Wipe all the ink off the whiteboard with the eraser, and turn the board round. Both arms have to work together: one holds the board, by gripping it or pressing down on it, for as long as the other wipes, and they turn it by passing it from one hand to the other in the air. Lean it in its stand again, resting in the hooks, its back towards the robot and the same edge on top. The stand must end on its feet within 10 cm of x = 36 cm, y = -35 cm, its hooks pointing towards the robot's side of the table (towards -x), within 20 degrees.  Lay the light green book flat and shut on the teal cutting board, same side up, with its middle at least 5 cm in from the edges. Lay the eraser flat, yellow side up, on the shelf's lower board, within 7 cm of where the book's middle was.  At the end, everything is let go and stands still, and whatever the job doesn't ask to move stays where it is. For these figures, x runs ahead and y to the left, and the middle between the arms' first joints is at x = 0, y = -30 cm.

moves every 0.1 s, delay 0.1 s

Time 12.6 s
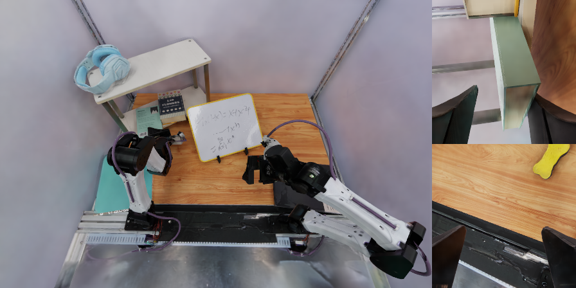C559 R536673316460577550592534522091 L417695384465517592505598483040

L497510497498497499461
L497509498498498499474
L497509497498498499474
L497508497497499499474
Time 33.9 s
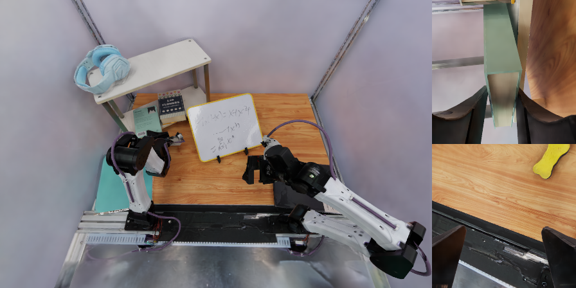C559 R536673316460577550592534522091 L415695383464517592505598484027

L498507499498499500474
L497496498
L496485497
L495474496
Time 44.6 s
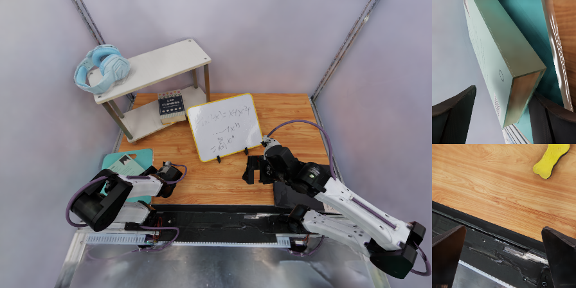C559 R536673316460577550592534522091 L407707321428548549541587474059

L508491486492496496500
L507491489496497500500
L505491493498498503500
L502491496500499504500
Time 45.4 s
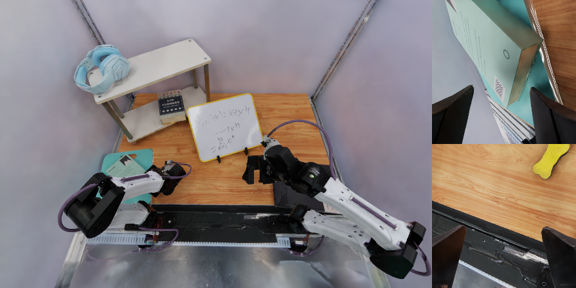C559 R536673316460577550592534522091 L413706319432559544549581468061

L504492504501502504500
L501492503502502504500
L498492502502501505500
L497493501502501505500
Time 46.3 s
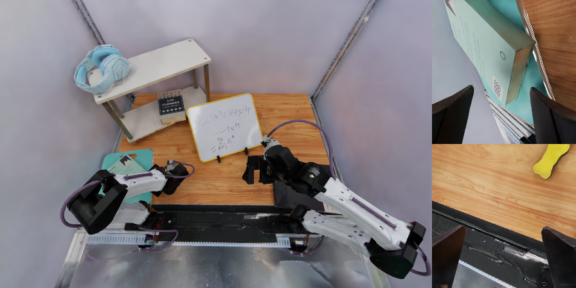C559 R536673316460577550592534522091 L415706319433559545549581467061

L497494502502501504500
L498496502501501503500
L499498502
hold
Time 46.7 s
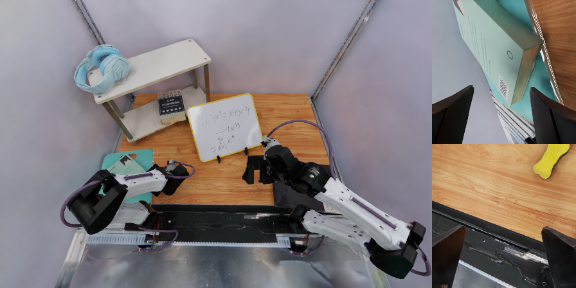C559 R536673316460577550592534522091 L415704320431556546546583468061

hold
hold
hold
R504501514499497502500 L500486500
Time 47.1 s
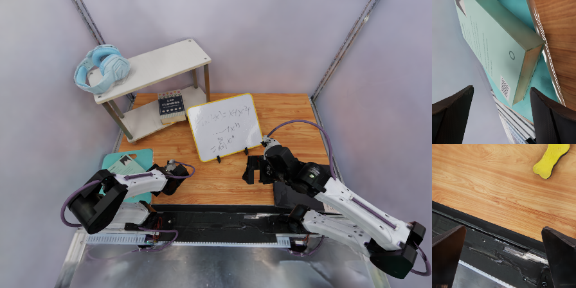C559 R536673316460577550592534522091 L415704320431555546545583468061

R508503528498495505500 L500471500
R511504539498492507495 L510463502500500496500
R507504541500487509495 L519463503500501494500
R501503537501482510494 L529479502498501492500
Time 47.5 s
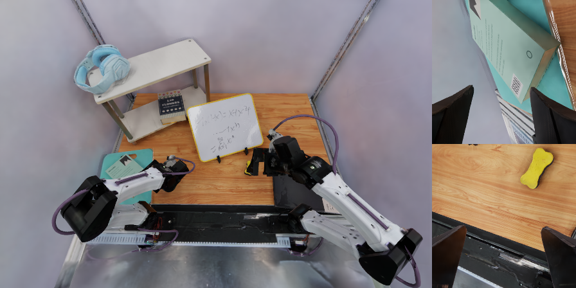C559 R542675325460578549591537517088 L417696323433556549548583471061

R500499536502480512500 L536496500496501489500
R496493527505483511500 L527506496495499490500
R497490530506483511500 L530510497496498488500
R499490533507484512500 L535510499498498486500
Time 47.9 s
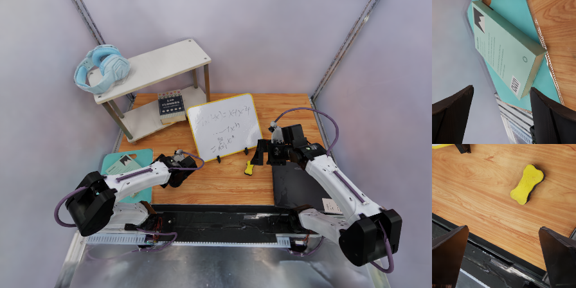C559 R545680335451577540587544522084 L427691326439560552552580469061

R498490528506486510500 L531509499498499487500
R504494531506488511494 L534510500499499486500
R504495530506486512494 L536511500499498485500
R508495538506486514494 L546511503499499484500
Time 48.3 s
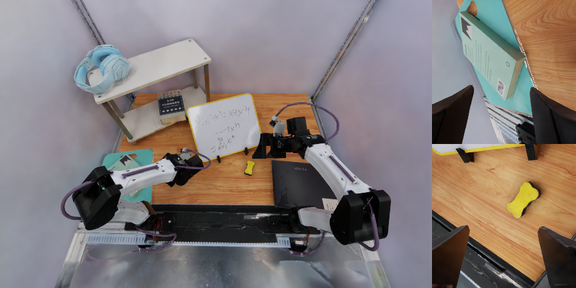C559 R548681343442573535581551529081 L436692327445565552558575469061

R512498542505486514500 L551511503499499483500
R505496528506487511500 L537510500499499486500
R504495524506487512500 L538510500499498485500
R505495522506488512500 L541510501500498484500
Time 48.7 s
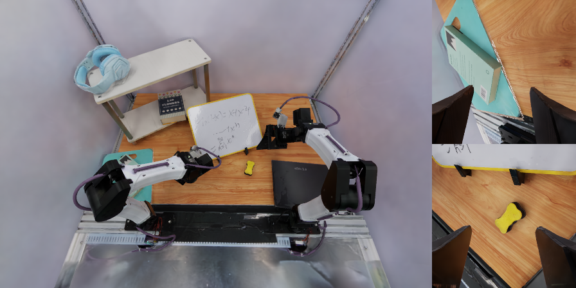C559 R552684356432567531573558535077 L448694329453570553566568468061

R505494521504490511500 L539509502500499485500
R508499523503490512495 L543509502500499484500
R508501522502489513495 L545509502500499484500
R506498518502490512500 L540508501499499486500
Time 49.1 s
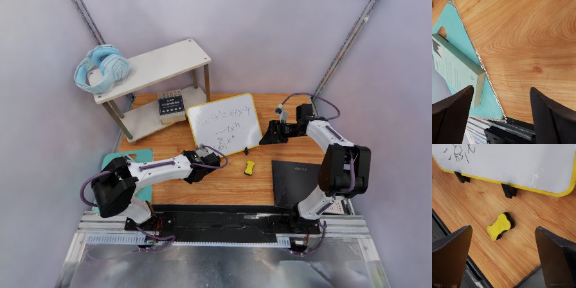C559 R556685364427562528567562541074 L457694331459573555571563468061

R507502520502491514500 L544509501499499485500
R506502520502490515500 L544508501499499484500
R507503528502490517494 L552507502500499482500
R508507531502490518494 L557507503500500481500
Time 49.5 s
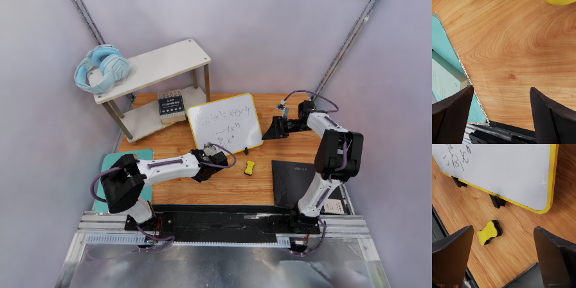C559 R560689373420555524559566546071 L468695332467576556576556469061

R503503516501492516500 L544507501499500484500
R500502513501493516500 L544507501499500484500
R498500514501493517500 L546506501499499484500
R498497516502495515500 L543505501499500485500
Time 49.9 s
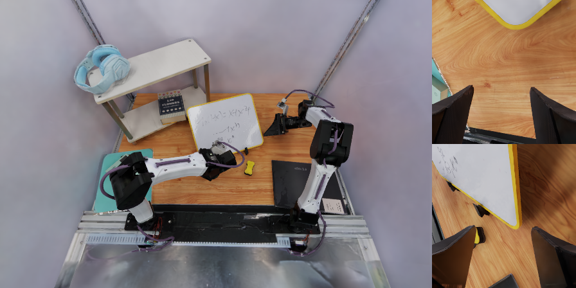C559 R563695382414547519550571550067 L480696334475578557582548469061

R499505519502495517494 L548506501499500484500
R498508518500495518494 L549506501499500483500
R498502517501496517500 L543505501499500485500
R497498507499498514500 L547505501499500484500
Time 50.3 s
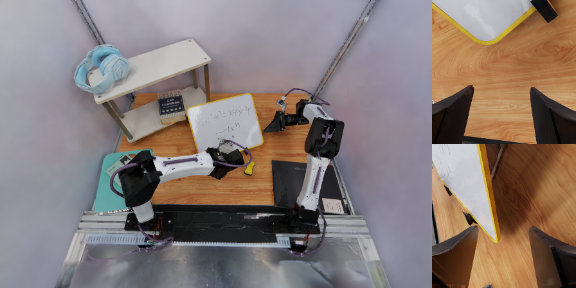C559 R564701393408537515539573557061 L492697335484580558586540469061

R496489493497499511500 L549504501499500483500
R497482495499500509500 L557504503500500482500
R498482498500501508500 L561505503500501481500
R498485499500501507500 L547505500499501484500
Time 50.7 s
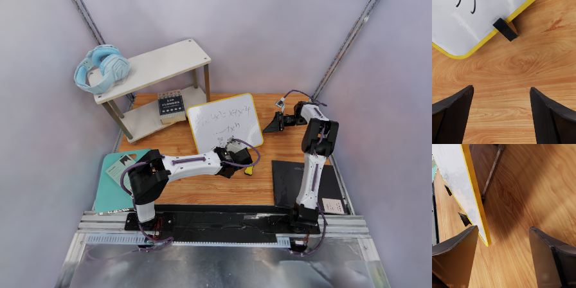C559 R563702391407534513535575556061 L504698337493580560590531469061

R499488499500501506500 L547505500499501484500
R499490499500501505500 L550504501499501483500
R499494500 L548503501499501484500
R499497500 L550504501499501483500
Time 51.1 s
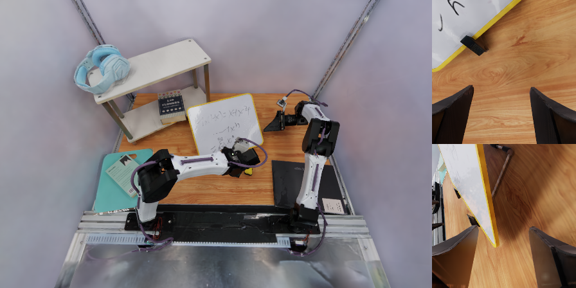C559 R563699391405528514531578555061 L515700338500580561592523469061

L547503500499501484500
L547502500499501484500
L539501499499501486500
L534501498498502487500
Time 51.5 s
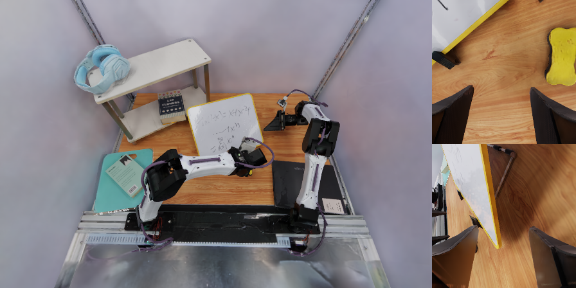C559 R563699391405527514531578555061 L524701339507579561594516469061

L532500498498502488500
L532500499498502488500
L531500498499501488500
L528501497498501489500
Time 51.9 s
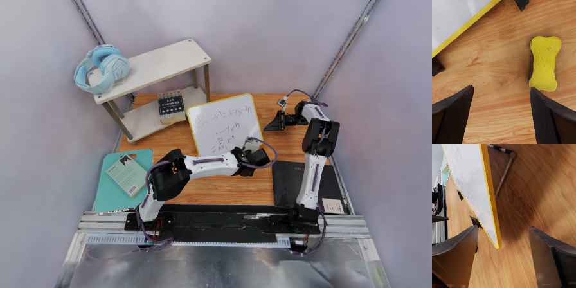C559 R563699391405527514531578555061 L528702340510578561594513469061

L527500497498501490500
L527499497498502490500
L526499497499502490500
L524499496499502490500
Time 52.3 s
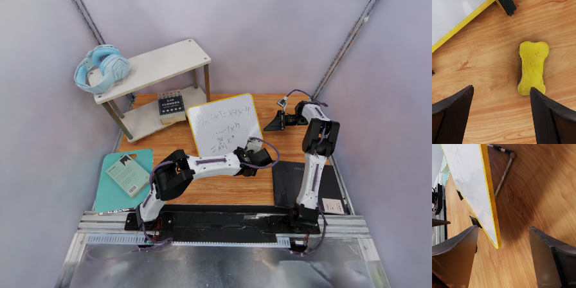C559 R563699391405527514531578555061 L532702340512578562595510469061

L522499496498502491500
L520498497498502492500
L518498497498501492500
L516498497498501492500
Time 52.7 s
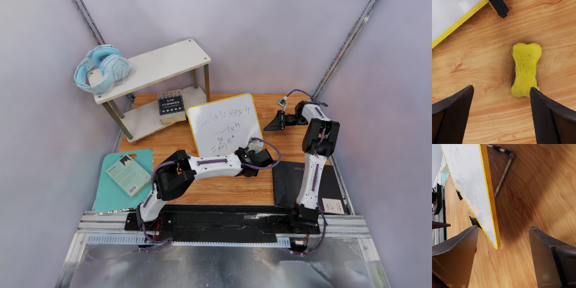C559 R563699391405527514531577556061 L534702340514577562595508469061

L515499496498501493500
L515499497498502493500
L513499497498502494500
L510499497499501495500
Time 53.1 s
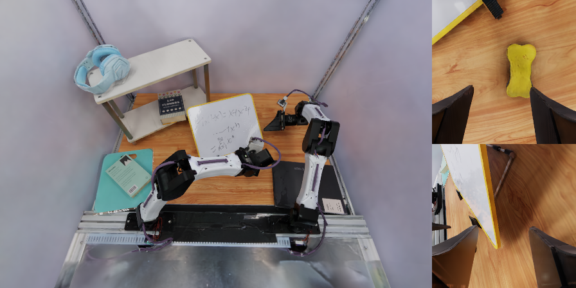C559 R563699391405527514531578555061 L536702340517577561595504468061

L506499498
L502500499
hold
L498501501
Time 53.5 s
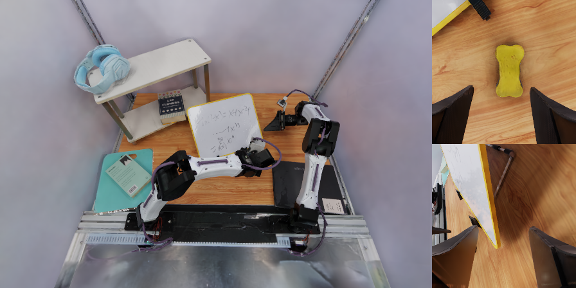C559 R563699391405528514531578555061 L538702339520577560595501467061

L497501501
L497501501
L497501501
L497501501
L497501500
L497501500
L497501500
L497501500
L497501500
L497501500
L497501500
L497501500
L497501500
R492500498500498500495 L502511503
R483500495499496501495 L506520506
R473501492498493501492 L511530510
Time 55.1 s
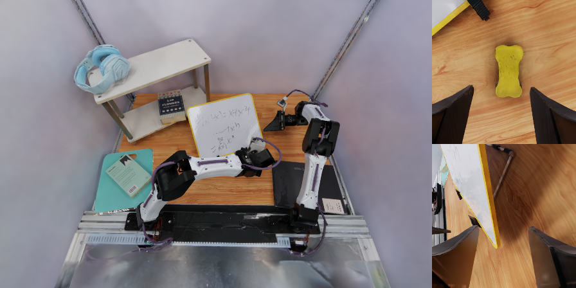C559 R563699391405528514531578555058 L538703339520577560595501467061

R464501490498491502492 L516534512
R459501488497491502492 L516520511
R461502489498491503492 L517503511502500496500
R475502492498495503492 L513496510502500496500
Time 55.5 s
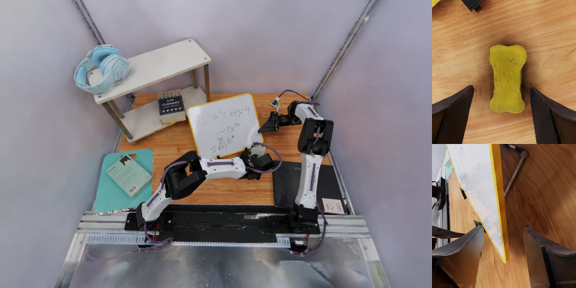C559 R554700388404528506526579556048 L539713339517579559594505467060

R488500498500498502492 L511495509502500496500
R496499500 L509495508502500497500
R497499501 L509495508502500497500
R498497502500500502492 L508496507501500497495
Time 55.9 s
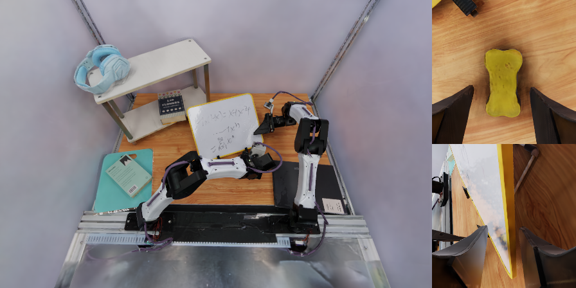C559 R549701386404528502524580555039 L540713340518578560595503468060

R499497502501500502495 L506496505501500498495
R499496502501500502492 L503497503501500499492
R499496502500500502492 L502498500500501500492
R499497502500500502495 L501500499500501500492
